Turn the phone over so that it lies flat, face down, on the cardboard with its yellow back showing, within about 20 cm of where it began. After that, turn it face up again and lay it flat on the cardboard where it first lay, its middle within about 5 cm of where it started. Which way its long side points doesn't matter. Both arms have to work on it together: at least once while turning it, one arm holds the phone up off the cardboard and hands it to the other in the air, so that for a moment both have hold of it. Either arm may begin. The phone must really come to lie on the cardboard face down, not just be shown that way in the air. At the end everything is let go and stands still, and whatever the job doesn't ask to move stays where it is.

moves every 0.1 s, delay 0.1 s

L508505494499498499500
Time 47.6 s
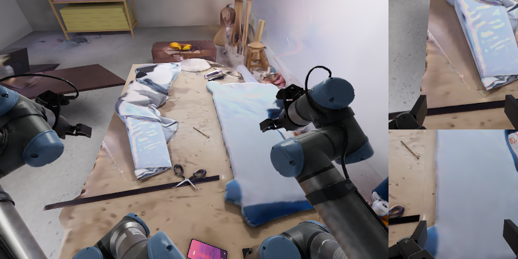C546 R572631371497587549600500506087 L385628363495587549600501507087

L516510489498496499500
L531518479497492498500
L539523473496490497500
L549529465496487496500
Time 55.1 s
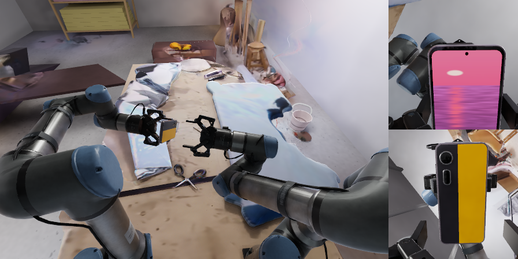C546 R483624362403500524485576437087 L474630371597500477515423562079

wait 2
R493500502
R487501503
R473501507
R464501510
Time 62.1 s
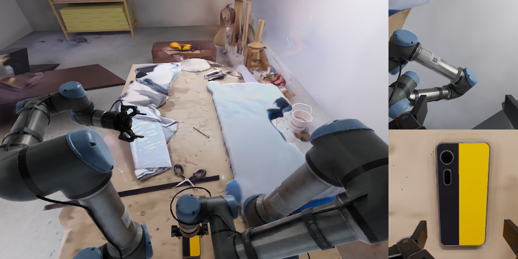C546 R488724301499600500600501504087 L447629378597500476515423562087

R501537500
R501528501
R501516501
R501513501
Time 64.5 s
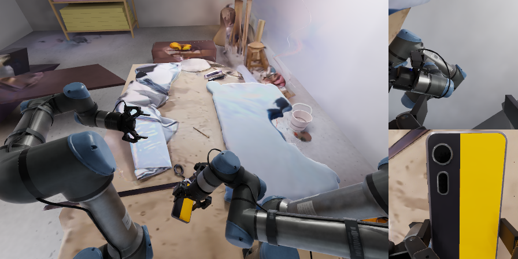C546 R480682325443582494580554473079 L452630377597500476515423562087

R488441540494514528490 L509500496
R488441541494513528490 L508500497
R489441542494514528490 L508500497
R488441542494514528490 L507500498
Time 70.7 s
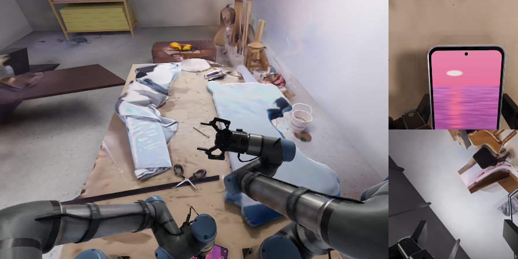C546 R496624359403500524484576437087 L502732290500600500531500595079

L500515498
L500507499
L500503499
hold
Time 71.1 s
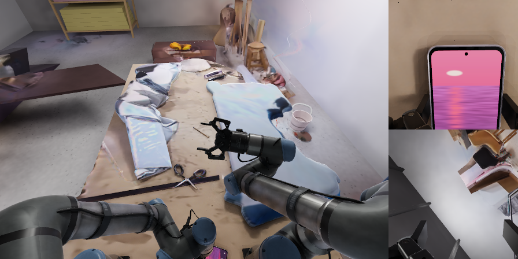C546 R496624359403500524484576437087 L502736289500600500531500595079

hold
hold
L500500500500500500514
L500499500500500500508
L500493500500500500508
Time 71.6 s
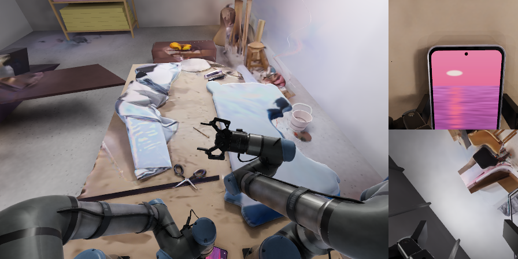C546 R496624359403500524484576437087 L502736289500600500531501595081

L500487500500500500506
L501470501
L501459501
L501448501
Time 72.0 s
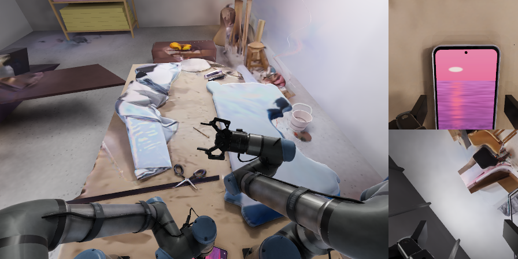C546 R496624359403500524484576437087 L501727289499600499531501595087

L501449500
L501459501
L501472501
L500488501
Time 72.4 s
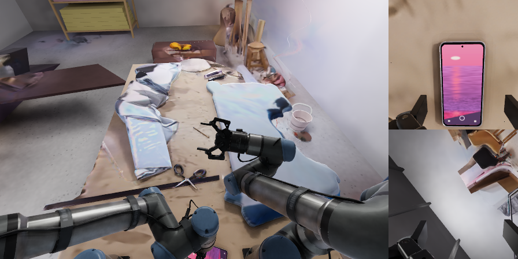C546 R496624359403500524484576437087 L501713289499600499531501595087

L500494501
hold
hold
hold
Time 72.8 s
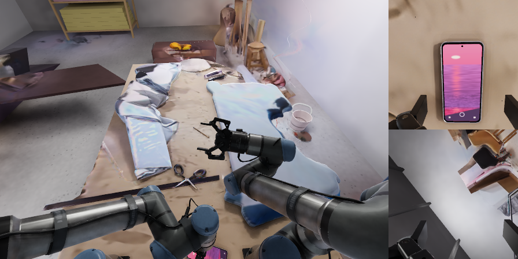C546 R496624359403500524484576437087 L501711289500600499531501595087

hold
hold
hold
hold
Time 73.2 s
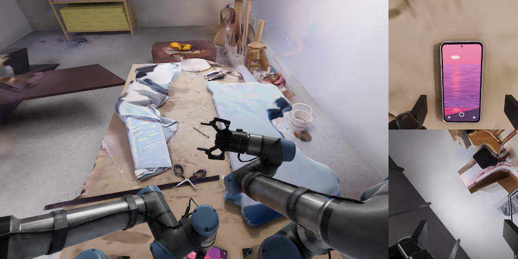C546 R496624359403500524484576437087 L501711289500600500531501595087

hold
hold
hold
hold
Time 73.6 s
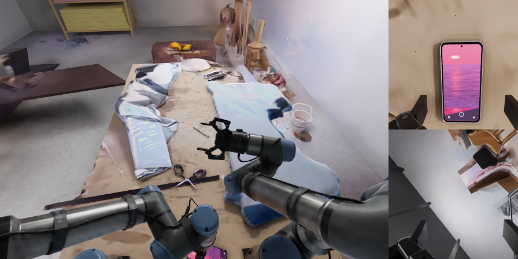C546 R496624359403500524484576437087 L501711289500600500531501595087

hold
hold
hold
hold
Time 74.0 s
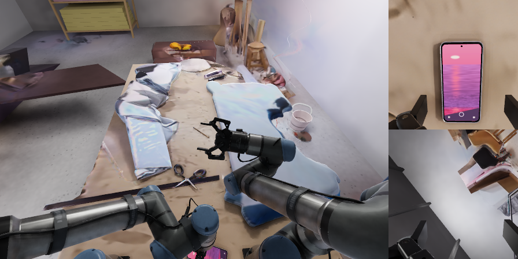C546 R496624359403500524484576437087 L501711289500600500531501595087

done
